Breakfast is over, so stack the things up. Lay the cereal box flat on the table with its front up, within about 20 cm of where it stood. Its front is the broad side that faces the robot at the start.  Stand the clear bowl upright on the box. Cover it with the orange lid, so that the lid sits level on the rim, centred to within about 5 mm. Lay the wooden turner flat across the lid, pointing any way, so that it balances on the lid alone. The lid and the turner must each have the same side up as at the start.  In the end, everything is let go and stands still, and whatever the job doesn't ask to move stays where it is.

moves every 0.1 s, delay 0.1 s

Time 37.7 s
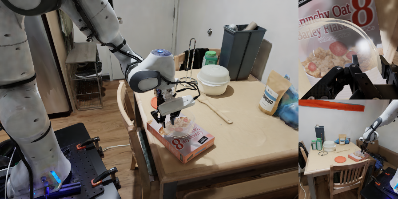C534 R523649416513599505408514464037e431510382

R495500500
R495500500
R495500500
R496500500
R497499501
R497499501
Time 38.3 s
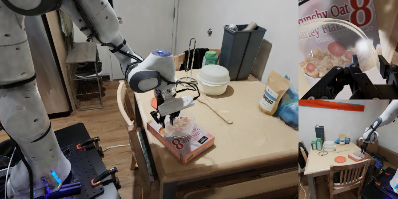C534 R522649416512599505408513464037e431510382

R498499501
R498499501
R498498500
R499498500
R499498500
R499498500
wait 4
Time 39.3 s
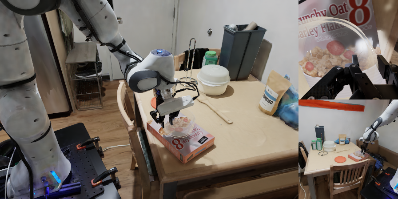C534 R522649416511599505408513464037e431510382

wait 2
R499486499
R497471499
R493462514
R489458529499500501500
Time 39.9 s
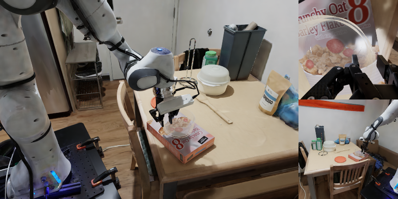C534 R521646417511599506408512464037e428509381

R488469541
R489482547497500501500
R492494547496501501500
R499502532496501501500
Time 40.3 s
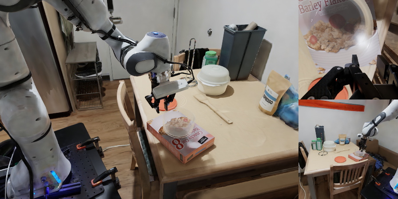C534 R515636429509599507408511463037e422508378

R502504531496501501500
R503506533496502501500
R502506541496502502500
R504506533496501501500
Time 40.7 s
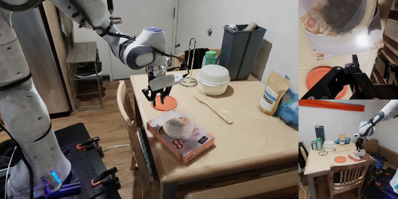C534 R512635439507600506408509463037e423508381

R504507536496501501500
R503508537496501501500
R502508543496502501500
R504507534497501501500
